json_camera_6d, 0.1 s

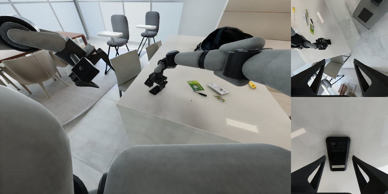R 77 -68 683, -2 68 73, -75 -49 44, 73. L -147 -70 346, 44 41 80, -69 73 0, 79. Base. Camera 459, 0 -71 -71
{"right": {"position": [0.077, -0.068, 0.683], "rotation": [-0.659, 0.540, -0.524, -0.752, -0.490, 0.441], "gripper": 0.073}, "left": {"position": [-0.147, -0.070, 0.346], "rotation": [0.582, 0.551, -0.598, -0.687, 0.726, 0.001], "gripper": 0.079}, "base": [0.000, 0.000, 0.000]}

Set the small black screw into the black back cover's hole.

{"right": {"position": [0.078, -0.082, 0.670], "rotation": [-0.658, 0.543, -0.522, -0.753, -0.490, 0.440], "gripper": 0.074}, "left": {"position": [-0.146, -0.071, 0.346], "rotation": [0.581, 0.551, -0.599, -0.687, 0.726, 0.002], "gripper": 0.080}, "base": [0.000, 0.000, 0.001]}
